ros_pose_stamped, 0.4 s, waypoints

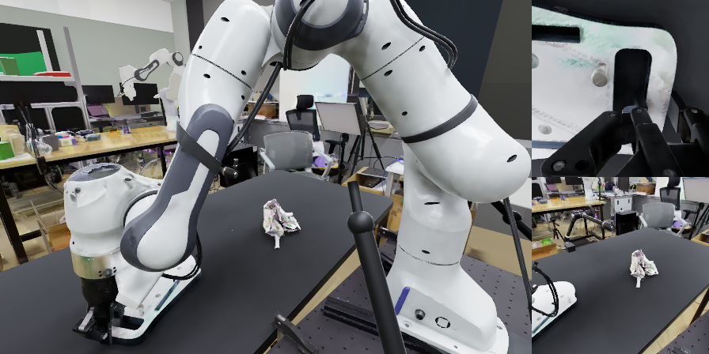R 395 494 22, 11 8 -99, -61 79 -1, 22. Camera -94 534 485, 68 -65 -33, -69 -72 0
pose: {position: {x: 0.3947, y: 0.4936, z: 0.0221}, orientation: {x: -0.324, y: 0.944, z: 0.018, w: 0.066}}
gripper: {position: 0.0221}

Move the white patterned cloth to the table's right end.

pose: {position: {x: 0.3948, y: 0.4974, z: 0.0220}, orientation: {x: -0.324, y: 0.943, z: 0.023, w: 0.065}}
gripper: {position: 0.0401}
